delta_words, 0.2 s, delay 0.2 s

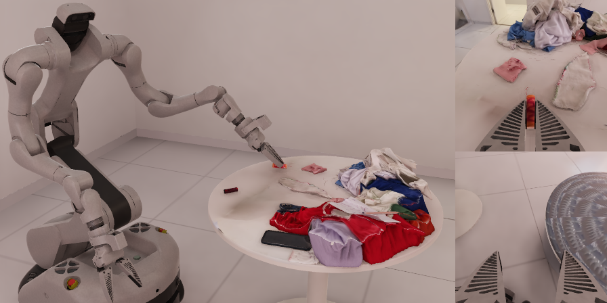R -340 1039 1468, 39 86 -31, -58 -3 -81, 119. L 219 792 2031, 69 71 -16, -22 0 -98, 16. Base. Camera 836, 0 34 94, 100 0 0

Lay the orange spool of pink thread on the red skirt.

R close 1 L right 3 up 37 near 21 tipaway 0 close 4 B500500500
